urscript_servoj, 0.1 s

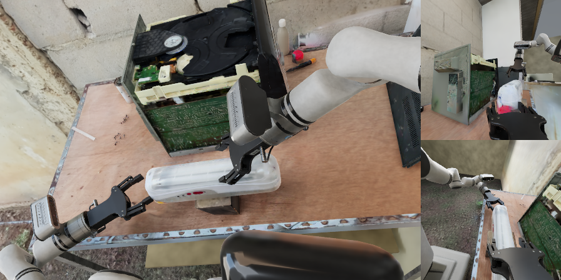R joints -51 -60 -11 -79 13 -45 99, 290 150 179, -5 70 -72, 96 22 15, 63. L joints 7 -80 64 33 42 117 -71, 254 361 104, 60 -80 4, -80 -60 -1, 62. Camera 1 4 689, 54 29 -79, 16 -96 -24
servoj([-0.8859, -1.0454, -0.1936, -1.3769, 0.2324, -0.7858, 1.7241]) # right
rq_move(0) # right
servoj([0.1139, -1.3943, 1.1114, 0.5825, 0.7299, 2.0481, -1.2335]) # left
rq_move(3) # left

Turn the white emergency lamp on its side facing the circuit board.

servoj([-1.1841, -0.9655, -0.0653, -1.4449, 0.2810, -0.7984, 1.4527]) # right
servoj([0.0789, -1.3913, 1.1307, 0.5618, 0.7434, 2.0696, -1.2246]) # left
rq_move(0) # left
